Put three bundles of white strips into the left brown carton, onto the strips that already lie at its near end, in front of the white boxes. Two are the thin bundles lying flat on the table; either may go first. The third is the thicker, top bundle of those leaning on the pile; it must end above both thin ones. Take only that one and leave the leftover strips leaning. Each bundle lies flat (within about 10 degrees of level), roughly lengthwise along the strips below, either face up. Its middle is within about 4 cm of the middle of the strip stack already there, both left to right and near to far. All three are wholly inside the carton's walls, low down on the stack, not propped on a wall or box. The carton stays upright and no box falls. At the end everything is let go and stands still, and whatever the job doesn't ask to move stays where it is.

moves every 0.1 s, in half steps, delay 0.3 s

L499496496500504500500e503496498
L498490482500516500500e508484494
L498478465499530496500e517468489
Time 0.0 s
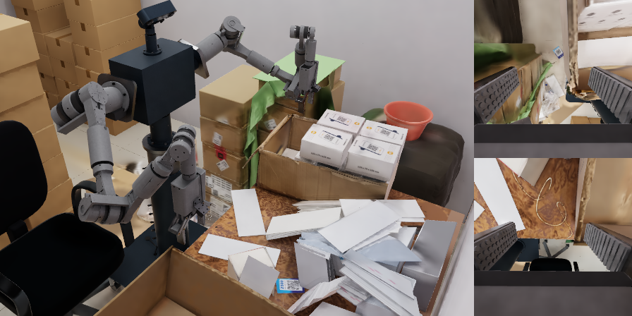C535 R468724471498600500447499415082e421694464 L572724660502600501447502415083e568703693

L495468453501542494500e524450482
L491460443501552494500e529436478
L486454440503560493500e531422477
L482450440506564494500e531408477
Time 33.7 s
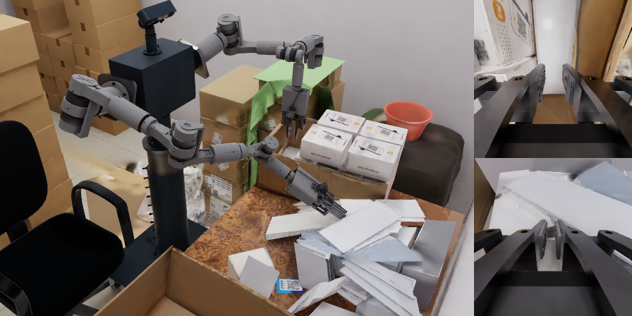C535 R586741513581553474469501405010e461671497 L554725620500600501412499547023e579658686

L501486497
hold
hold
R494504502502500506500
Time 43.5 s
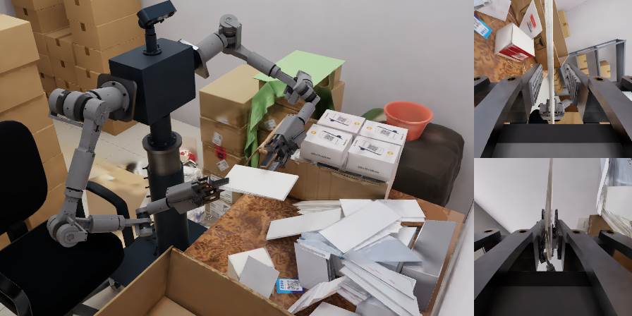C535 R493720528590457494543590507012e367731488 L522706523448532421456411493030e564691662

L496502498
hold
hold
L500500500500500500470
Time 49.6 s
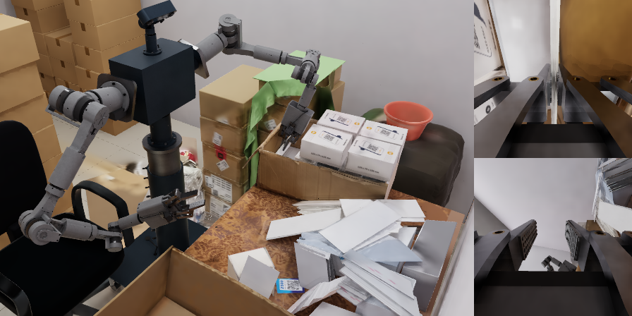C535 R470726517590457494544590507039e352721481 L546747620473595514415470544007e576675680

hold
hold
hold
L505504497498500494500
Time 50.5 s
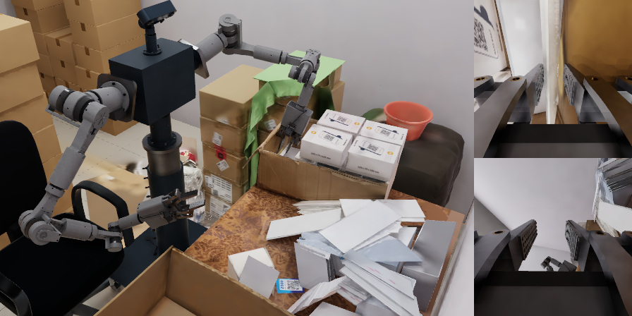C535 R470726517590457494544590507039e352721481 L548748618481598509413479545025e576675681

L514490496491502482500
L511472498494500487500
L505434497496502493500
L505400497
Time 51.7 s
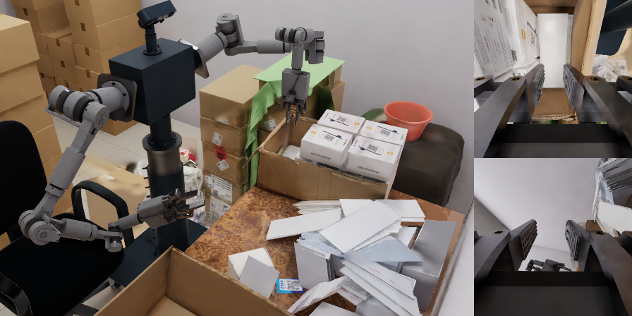C535 R470726517590457494544590507039e352721481 L553712615501600499412501547025e578654680

hold
hold
hold
hold
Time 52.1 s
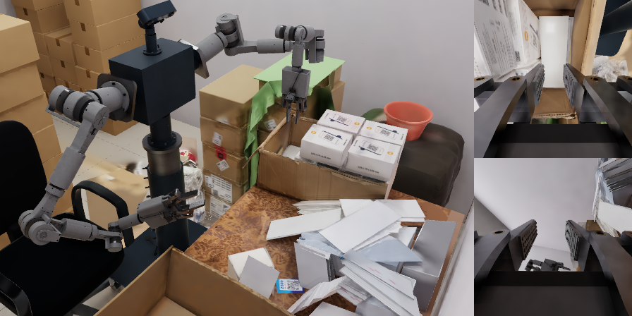C535 R470726517590457494544590507039e352721481 L553712616501600499412501547025e578653680

hold
hold
hold
hold
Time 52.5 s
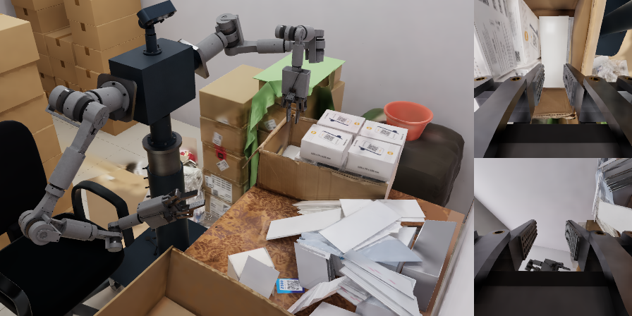C535 R470726517590457494544590507039e352721481 L553712616501600499412501547025e578653680

hold
hold
hold
hold
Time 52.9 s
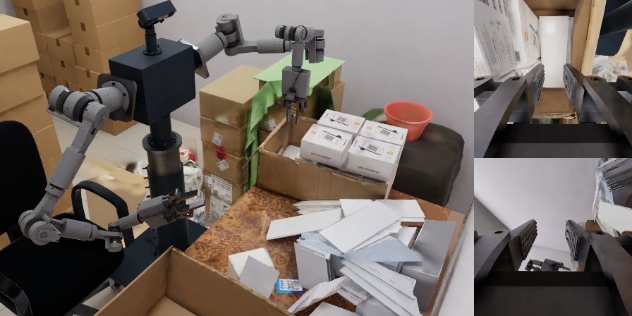C535 R470726517590457494544590507039e352721481 L553712616501600499412501547025e578653680

done
